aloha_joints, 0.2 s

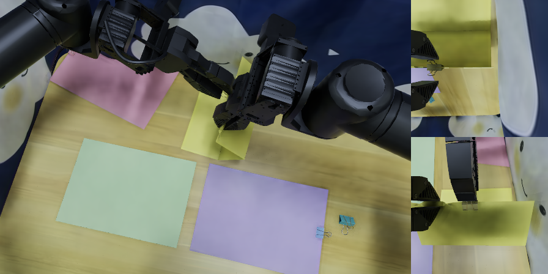R joints -79 -32 83 -106 -166 8 -74, 403 36 163, 3 29 -96, -11 -95 -29, 9. L joints -81 46 -84 -75 157 63 29, 469 51 172, -7 -70 -71, -8 -70 71, 34. Camera 174 33 793, 29 6 -96, 19 -98 0
[-1.415, 0.799, -1.472, -1.313, 2.737, 1.104, 0.501, 0.32, -1.387, -0.563, 1.445, -1.855, -2.905, 0.132, -1.285, 0.08]

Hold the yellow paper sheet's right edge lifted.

[-1.426, 0.808, -1.470, -1.306, 2.754, 1.127, 0.510, 0.33, -1.387, -0.563, 1.445, -1.855, -2.905, 0.132, -1.285, 0.00]
